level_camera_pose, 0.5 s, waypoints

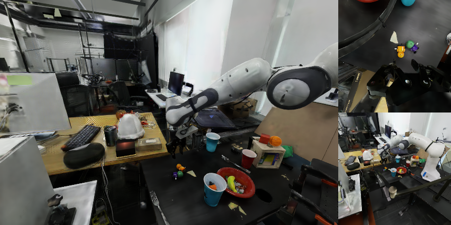R 69 515 647, 13 98 -16, -75 0 -66, 56. Camera 602, 1 36 93, 100 -4 0
R517629412513598484425500434056

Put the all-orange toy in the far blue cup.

R520647408514598484425500434056
